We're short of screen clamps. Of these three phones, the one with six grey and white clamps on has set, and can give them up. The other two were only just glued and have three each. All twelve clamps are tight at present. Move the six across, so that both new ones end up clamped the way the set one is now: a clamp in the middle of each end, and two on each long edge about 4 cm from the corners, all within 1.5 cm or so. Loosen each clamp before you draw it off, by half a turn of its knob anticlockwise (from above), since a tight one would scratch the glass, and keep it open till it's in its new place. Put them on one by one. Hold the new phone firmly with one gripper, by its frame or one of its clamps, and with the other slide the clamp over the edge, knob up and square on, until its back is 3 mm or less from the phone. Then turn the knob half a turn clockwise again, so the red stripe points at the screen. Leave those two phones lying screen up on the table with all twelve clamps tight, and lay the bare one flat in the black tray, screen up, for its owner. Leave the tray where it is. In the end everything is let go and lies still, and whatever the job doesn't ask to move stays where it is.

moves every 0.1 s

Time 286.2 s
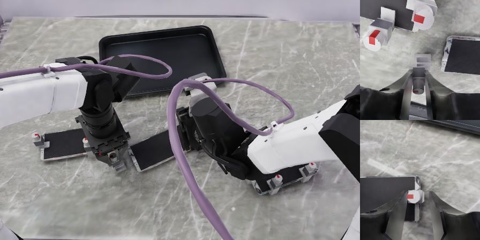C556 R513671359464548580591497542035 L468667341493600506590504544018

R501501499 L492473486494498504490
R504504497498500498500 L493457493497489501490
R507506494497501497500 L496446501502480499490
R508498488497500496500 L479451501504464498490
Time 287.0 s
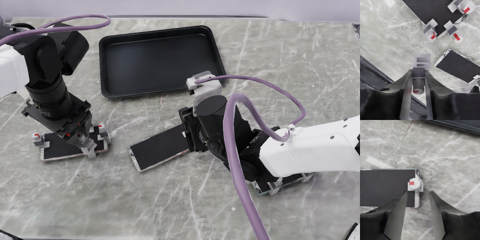C556 R516665355464549579590496543036 L451648341493599508551497586018

R496495466491479491500 L457502480495445501490
R476481466492464491500 L454501482496445501490
R458462471494453494500 L450499483498446500490
R437450482497442499500 L462499486498459501490
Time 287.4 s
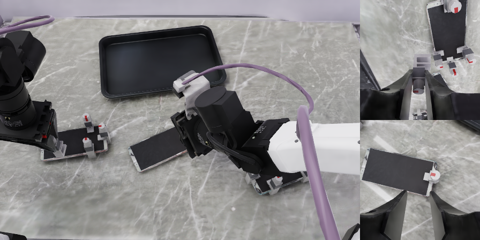C556 R509658349447556564574494567036 L435648337492600503501497600018

R426449488499435502500 L476500488497473501490
R424471495500434503500 L492501491496486501490
R425499497500435501500 L499503492495493500490
R433530496498442501500 L501503492495496500490
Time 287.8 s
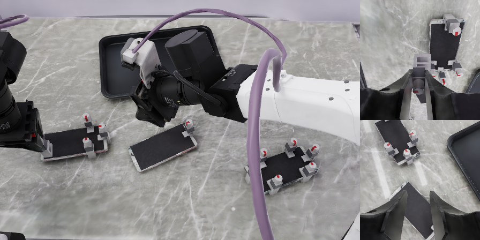C556 R484645356418551527527492596036 L431647336491600503486496599018

R440543496497449503500 L501503492495497500490
R454547496496460504500 L501503492495498500490
R464544499496469505500 L501503492495498500490
R479529497496479504500 L501503493495498500490
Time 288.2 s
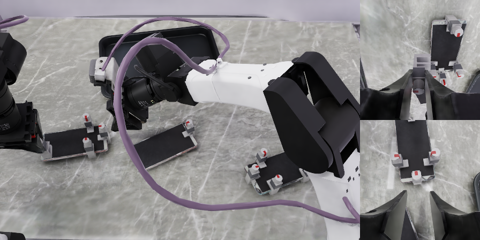C556 R469662359414551496493495600036 L431647335491600502485497599018

R489513497497486504500 L500503495496499500490
R497501496497491504500 L500502497
R498494497498493504500
R500496497497495503500
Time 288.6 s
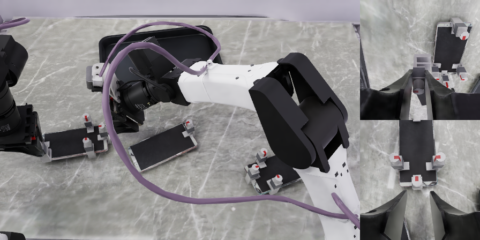C556 R467664358414550491486494599036 L431648334491600498484500599018

R500497498497495503500
R501498498497496502500
R501498498497496502500
R501499498497497502500
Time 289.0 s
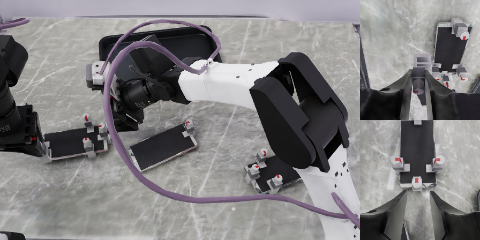C556 R466663359413548489484494599036 L431648334491600498484501599018

R502501498497498501500
R502504497497498500500
R501504498
R500502498
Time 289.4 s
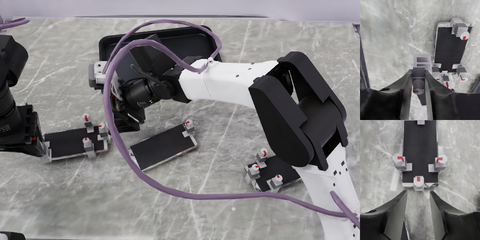C556 R467664358413547486482497598036 L431648334491600498484501599018

hold
R500498501
R500498501
R499498501
R496500502 L501503506503500500490
R493502503502502501500 L501507511505500500490
R489508502 L501516512505500500490
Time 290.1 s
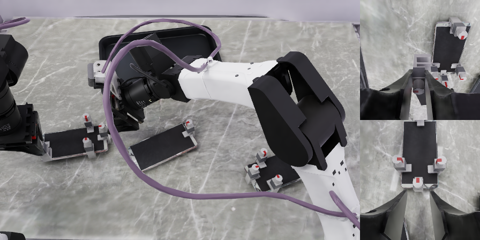C556 R466663358413547486482496598036 L431648335491600500484499599018

R487515500 L501524510504500500490
R486520499500501499500 L501531506
R486521498 L502532506
R486514497 L501531505502500500490
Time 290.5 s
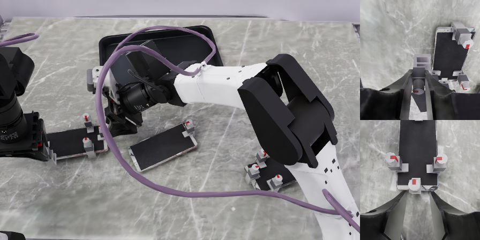C556 R464669359413547485482498598036 L431656335491600499484499599018

R488509496 L501529504501500500490
R490503498 L501526502
R492502500 L501523501500500500490
R494502501 L501518500
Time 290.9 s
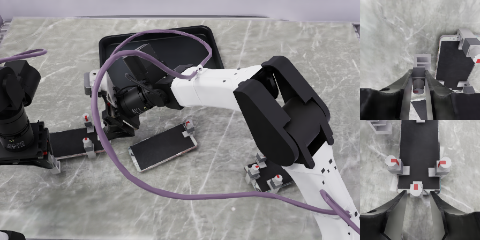C556 R463670358413547485481497598036 L431663334491600497484501599018

R494503500 L501514500
R495503500 L501509500
R495503500 L501506500
R495503500 L501504500
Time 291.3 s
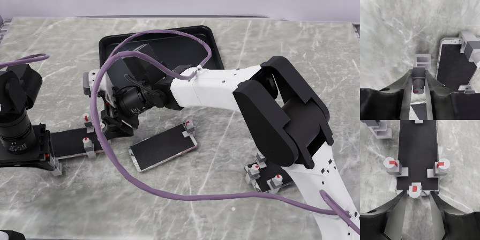C556 R462670358413547486482496598036 L431665335491600498484501599018

R497503499 L501504500
R499503500 L501504499
R500501501 L501503499
hold
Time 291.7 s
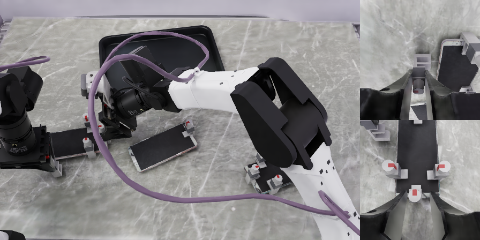C556 R461670358413548487483496599036 L431666334491600498484501599018

hold
hold
hold
hold
hold
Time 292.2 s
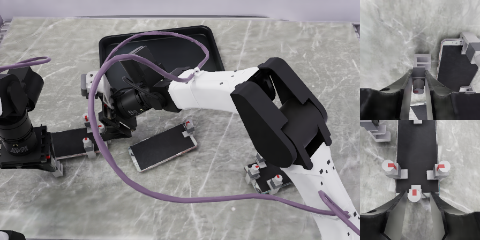C556 R461670358413548487484496599036 L431666334491600498484500599018

R504503491494499498464 L501499494497501499490
R507505483489498496464 L502499489495502499490
R503500491488498497477 L500499499492502498490
R500495501488499498485 L499498509490501497490
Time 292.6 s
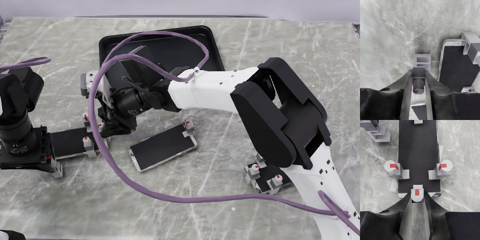C556 R461670358413548486484499599016 L431667334490599496484503599018

R500495500488499498485 L498498512491501497490
R501496497491498499485 L499497512495501497490
R504497495493498500490 L499496503497501498490
R504497495494498500490 L500496500497501498490
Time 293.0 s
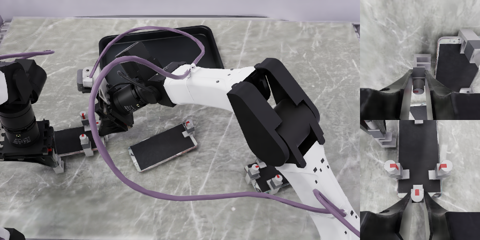C556 R460670359414548484484502599016 L431667338491599492484506598018

R505497495494498500490 L500496499497501498490
R505497495494498500490 L500496500497501498490
R504498495494499500490 L500496499497501498490
R503498495495499500490 L500496499497501498490
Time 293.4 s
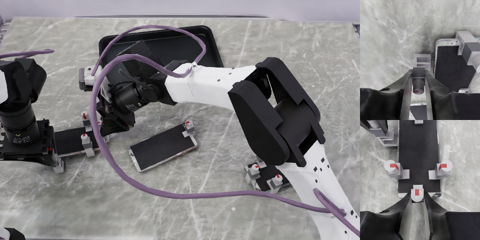C556 R461670358414548482483506598016 L431667338491599491484507598018

R501498496497499500490 L500497499498501498490
R500499496
R500499497 L501500498
R499499498
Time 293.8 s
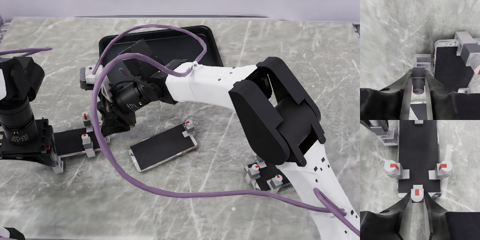C556 R461669358414547481483508598016 L431666337493599490485509598018

R499499498
R499499498
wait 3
L498499504499499500490
L497498507497498500490
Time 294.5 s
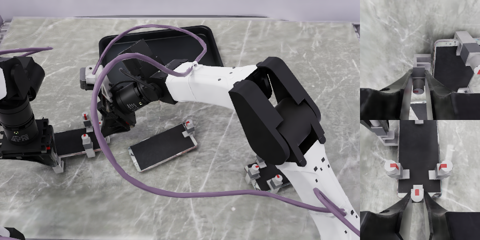C556 R461669358414547481483508598016 L431666338493599489485510598018

L496499510498498500490
L496500510
L497501508
L497501510
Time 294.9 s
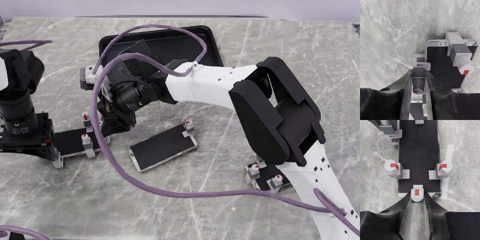C556 R461669358414547481483508598016 L430666341493599487484512598018

L496501512
L496501511
L497501512502499500490
L497501513
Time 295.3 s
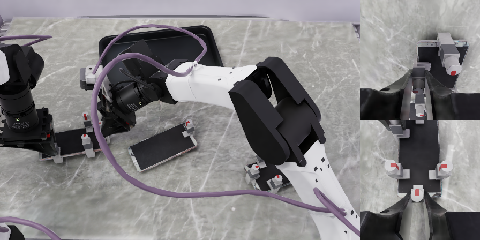C556 R461669358414547481483508598016 L430666344493599487483512598018

R497498505504501502490 L498503511504499500490
R495496510507501503490 L498505509505499501490
R496500508509501503490 L498505511508499501490
R498503506512501504490 L497506513511499502490
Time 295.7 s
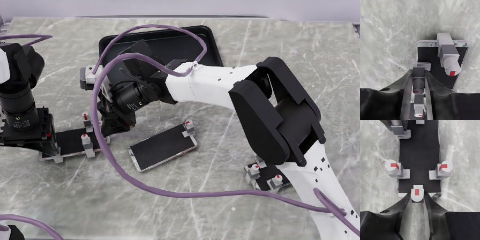C556 R461669358414547481483508598016 L430667344493599486483513598018

R500506502512501503490 L498506504511499502490
R503508500511501501490 L500505497511500503490
R503505501509503499490 L499502498510500503490
R502505502508503498490 L499502500507499502490
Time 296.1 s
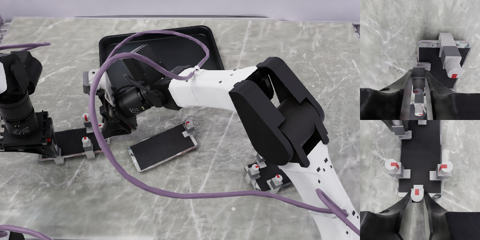C556 R461670357412544482481503598016 L430668344493600493483506598018

R502505502507503497490 L498503502505499502490
R502505502506503497490 L498503502504499502490
R502505503506503497490 L498503501503499502490
R502505503506503497490 L498503501503499502490
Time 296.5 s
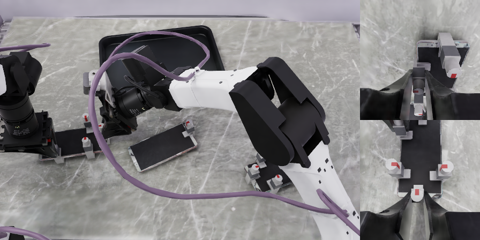C556 R461670357412544482481501598016 L430668344493600495483504599018

R502505503505503497490 L498502501503499502490
R502505503504503497490 L498501501502499502490
R502505504502503498490 L498500501
R502505504501502498490 L498500501
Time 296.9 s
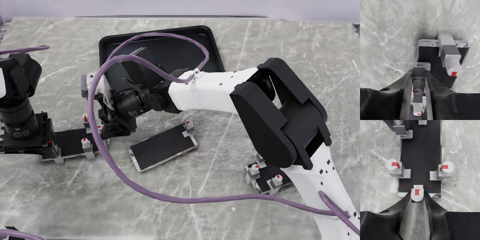C556 R461670357413546485482498598016 L429668344493600497482502598018

R502504504
R502504504
R502504504
R501502502 L498500499500499501523
R500501500500500500490 L498500498499498501523
R500501500500500500521 L502499499498499502522
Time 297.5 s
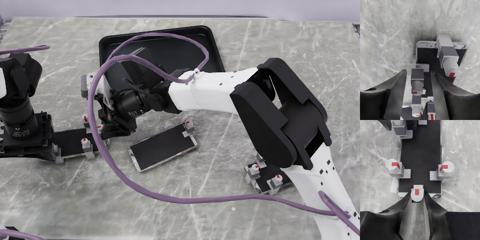C556 R461670357413546485482498598016 L429668344491600498481501598039

R500501500500500500521 L508498498497502501500
R500501500500500500519 L509495496496504500500
R499498499 L507492495496505499500
R498496499 L503487496496505498500
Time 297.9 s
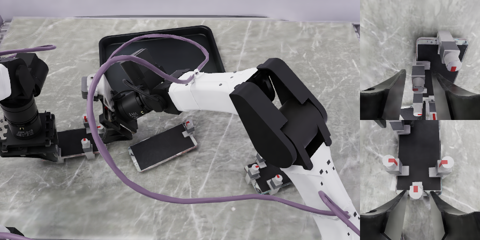C556 R462672357413548487484498599036 L430668344488599497483501599040

R498496498 L502483498497506498500
R500496497499498501500 L503482500498506498494
R503496495498497501500 L502483500499506498494
R511489496498497500500 L502487498499505498495
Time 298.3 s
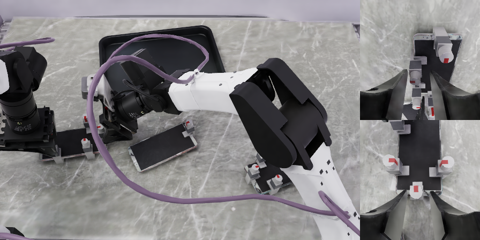C556 R462672357414549487483498599036 L430665345488599498486500599035

R519482496497498499500 L503489497499504498500
R528465499498500499500 L503491497498503498500
R536446506499503500500 L502492497498503498500
R535429511502504503500 L503493498498503498500
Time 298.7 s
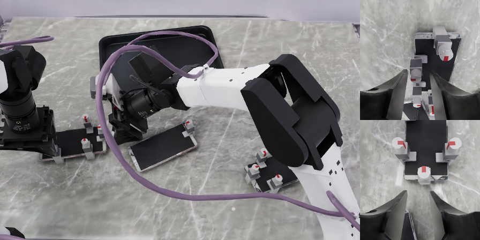C556 R470668356416552486485502599036 L430664345488599498487500599034

R531423512504505505500 L503493498498503498500
R522440507503503505500 L503494498498502498500
R515463500501501503500 L503497497499502498500
R509483497 L502499497
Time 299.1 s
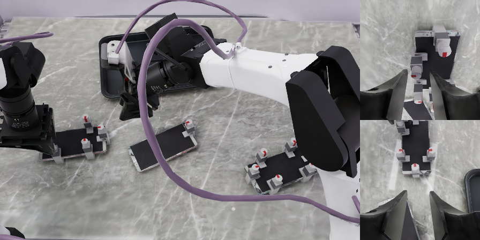C556 R475652360413549492489496599036 L430662345488599498489501599034

R506494496 L502500498
R505493497 L502501499
R504491498 L502501499
R503491499
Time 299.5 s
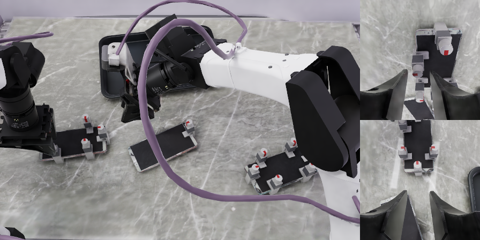C556 R476652359414550492489497599036 L431662345489599498490501600034

R503490499
R503490499
R502490500
R501491500 L500502500
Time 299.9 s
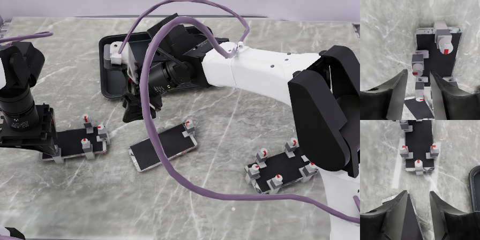C556 R477651359413549491489498599036 L431662345490599498490501600034

R499492500 L500502500
R499496500 L500502499
L499502499
hold
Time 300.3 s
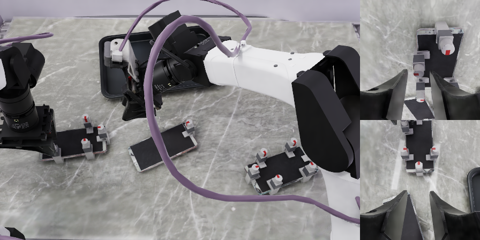C556 R477650359413548491488498599036 L431662344490599497490502599034

hold
hold
hold
L499500502500499500474
L499500502500499500474
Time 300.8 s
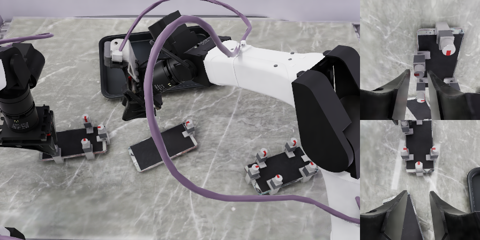C556 R477650359413548491488498599036 L431662344490599497490502599027

L499500503501499500482
L499500504501500500495
L500502507502505500495
L500504511503510500495
L501508510503524499504
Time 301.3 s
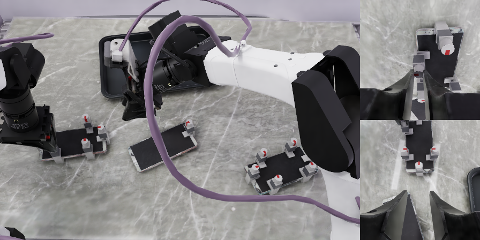C556 R477650359413548491488498599036 L431662344490599498494502600014

L503512509502536499500
L505511509502553498500
L506511510502565498500
L507511510502576499500
